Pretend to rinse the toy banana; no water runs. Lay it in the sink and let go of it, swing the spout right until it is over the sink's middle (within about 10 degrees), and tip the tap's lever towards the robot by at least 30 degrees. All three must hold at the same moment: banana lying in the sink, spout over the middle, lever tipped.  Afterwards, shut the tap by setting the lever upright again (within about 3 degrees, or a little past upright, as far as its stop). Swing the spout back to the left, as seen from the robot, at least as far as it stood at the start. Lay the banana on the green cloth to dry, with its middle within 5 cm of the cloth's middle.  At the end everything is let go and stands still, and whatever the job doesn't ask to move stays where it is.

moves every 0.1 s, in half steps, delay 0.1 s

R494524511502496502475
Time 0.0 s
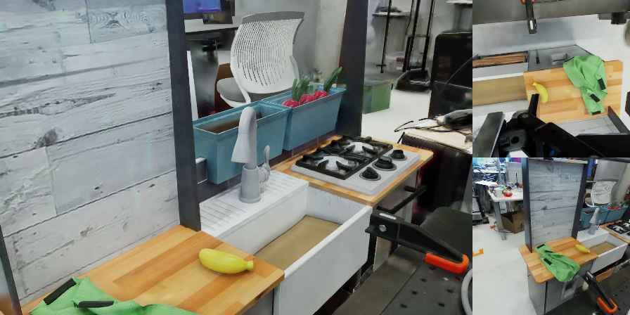C522 R522500361492600495429491430085e592389275

R487548522502494502475
R479572534505490503478
R476590538505488505487
R474592539505488505495
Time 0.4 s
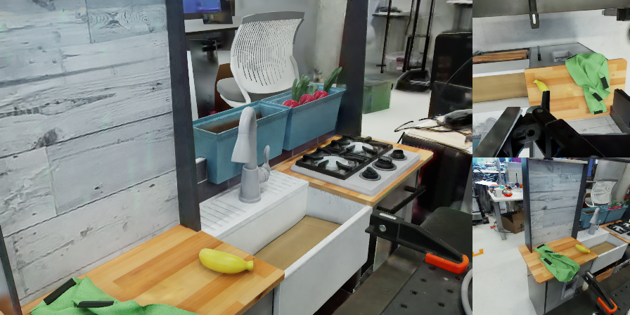C522 R521505364492600497430492429062e588389278

R476594540505486505500
R474592543505486507500
R472590543505486507500
R473590547507486507500
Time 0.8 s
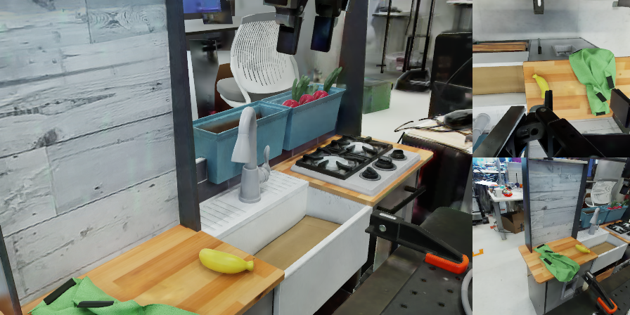C522 R517519369490599499435492425060e579390287

R471588549507486505500
R470588553507486505500
R470590553507486505500
R468592556507486505500
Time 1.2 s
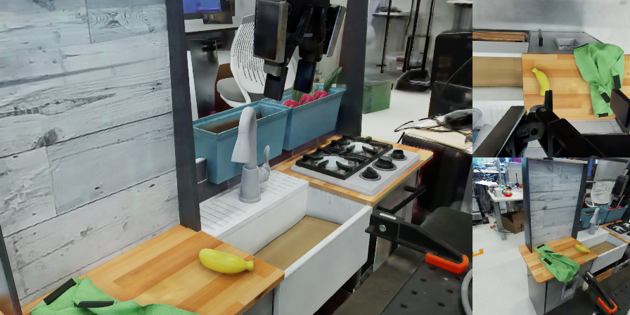C522 R514532374487599501440493421060e569393297

R468592554507486505500
R466594554509486505500
R468594556509486505500
R470594555507486505500
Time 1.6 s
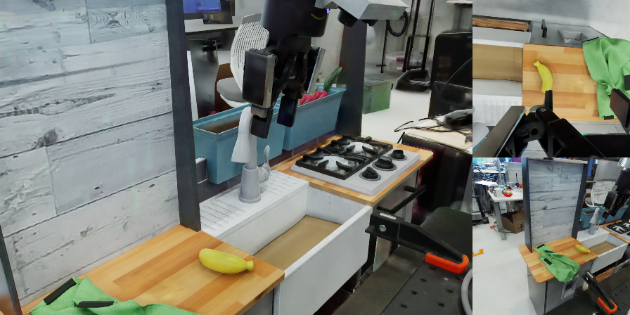C522 R510545380485599503445494417060e559399306

R470594555507486507500
R469594558507486507500
R468592556507486507500
R468594554507488507500
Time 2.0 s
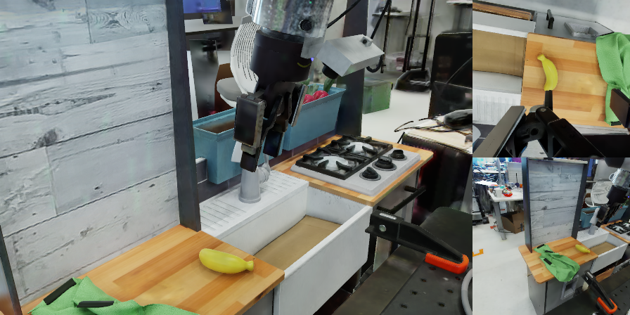C522 R507558386483598505451496413060e552408317

R467596550507488507500
R467596548507488507500
R468598543507488507500
R468596540507490507500
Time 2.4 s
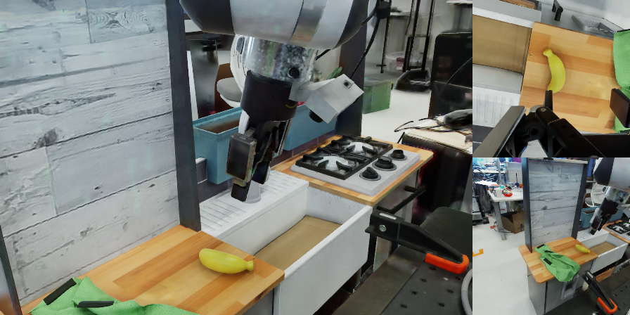C522 R503571391481598506456497410060e549419328

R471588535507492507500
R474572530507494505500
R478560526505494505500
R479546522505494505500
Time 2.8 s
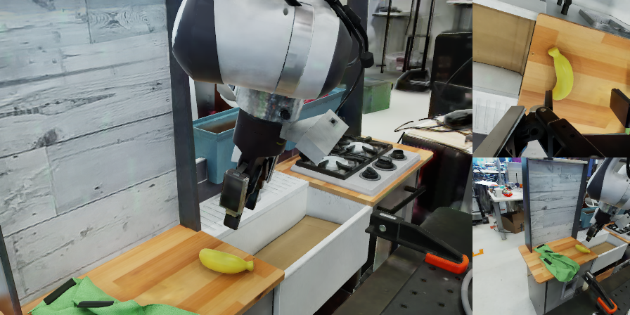C522 R500583394479598507460498409060e547429336

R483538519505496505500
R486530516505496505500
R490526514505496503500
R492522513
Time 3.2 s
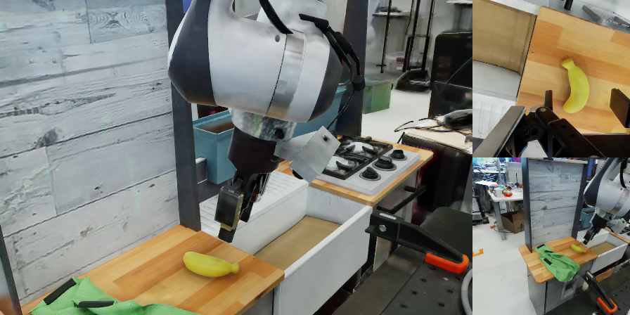C522 R498589396478597508461499408060e547435339

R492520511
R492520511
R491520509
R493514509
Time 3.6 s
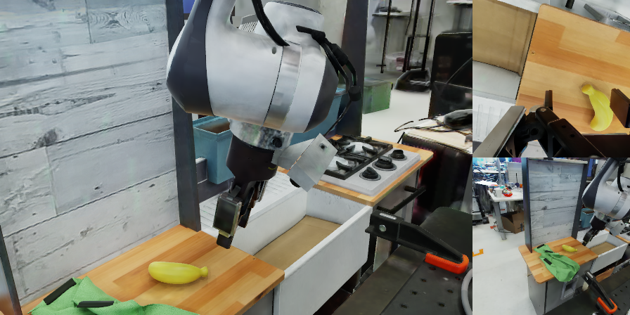C522 R498592396477597508461499408060e546438340

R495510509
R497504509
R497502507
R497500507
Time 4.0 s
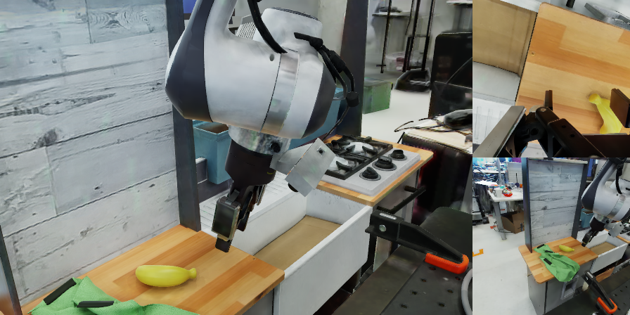C522 R497594397477597508461499408060e546439341

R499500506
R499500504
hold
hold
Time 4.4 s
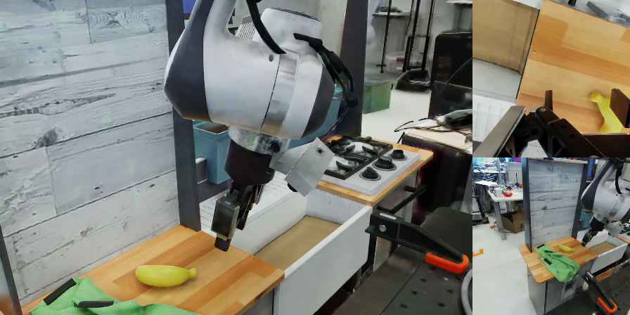C522 R497594397477597509462500407060e546440341

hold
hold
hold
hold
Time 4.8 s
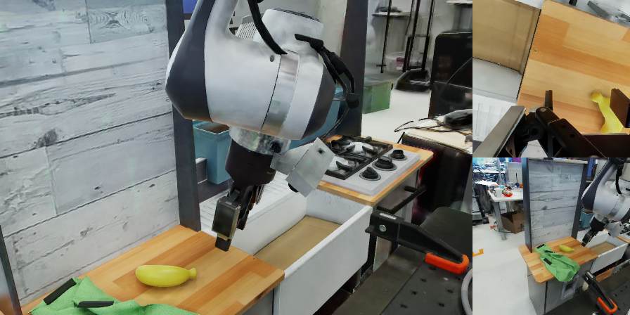C522 R497594398477597509462500407060e546440341

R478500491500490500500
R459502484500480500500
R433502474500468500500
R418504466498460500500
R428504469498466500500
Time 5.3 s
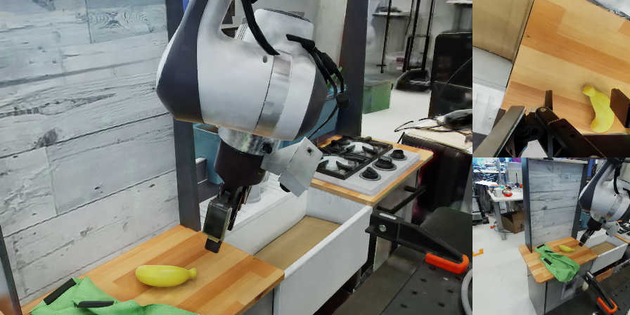C522 R491593396475596508472501404060e545441341

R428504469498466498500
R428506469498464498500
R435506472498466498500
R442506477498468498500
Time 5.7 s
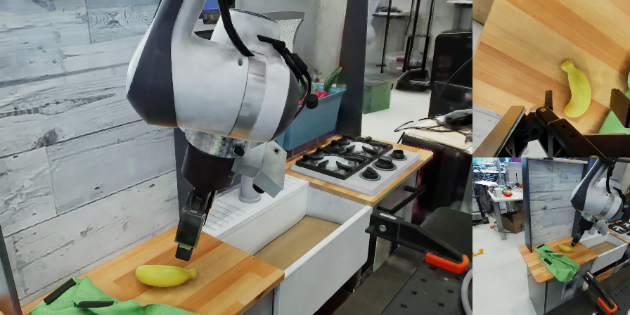C522 R479593391473596504489501401060e542442339

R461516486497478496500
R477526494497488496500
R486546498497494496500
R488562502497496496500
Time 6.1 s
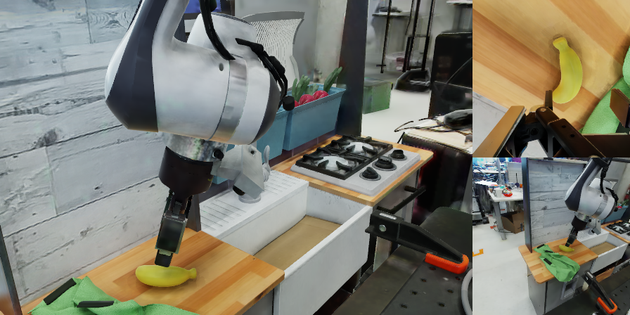C522 R472595389472596501499501400060e539445339

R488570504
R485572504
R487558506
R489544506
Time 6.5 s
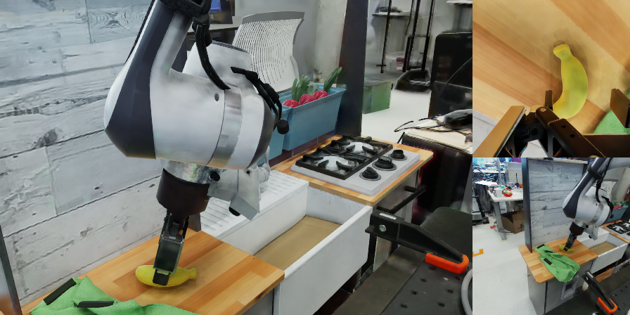C522 R471603389472596500500500400060e537453340

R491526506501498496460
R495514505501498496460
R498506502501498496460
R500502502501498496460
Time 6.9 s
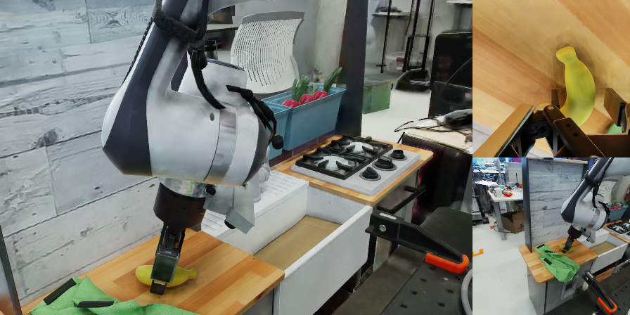C522 R469608389472596500500500400044e536458340

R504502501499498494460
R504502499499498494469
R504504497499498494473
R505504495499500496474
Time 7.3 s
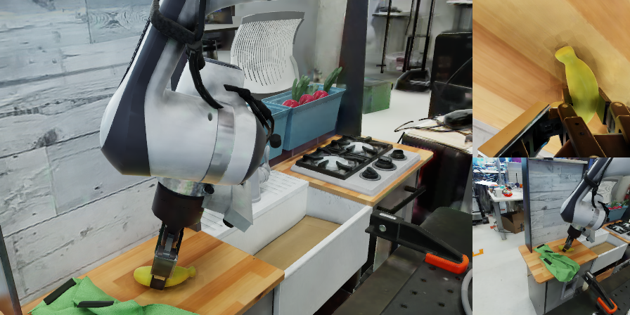C522 R469608390473596500501501400025e536458340

R513476494497502496475
R523446494
R531412493
R541380490
